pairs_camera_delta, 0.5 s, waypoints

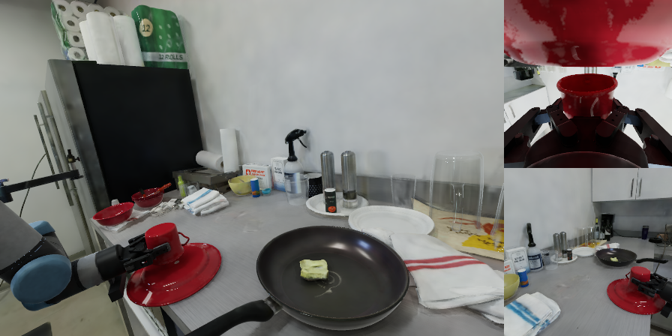R -238 197 615, 88 -31 36, -42 -15 90, 82. Camera 392, -14 -97 -22

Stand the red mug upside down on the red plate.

position x=+5 y=+26 z=+6 rotation rx=-0.2 ry=+0.0 rz=+0.2 grip=-40
